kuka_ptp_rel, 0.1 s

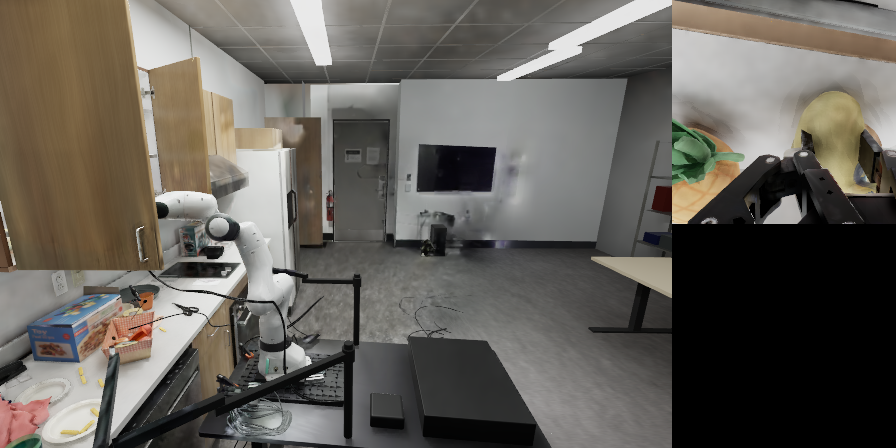R joints -14 22 38 -68 -18 131 6, 785 206 552, 68 22 -70, -30 95 0, 36. Camera -377 1211 887, 9 -97 -23, -100 -10 0

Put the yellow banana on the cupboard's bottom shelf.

PTP_REL {A1 -0.05, A2 -0.03, A3 0.01, A4 -0.07, A5 0.05, A6 0.09, A7 -0.03}
GRIP(0.3)
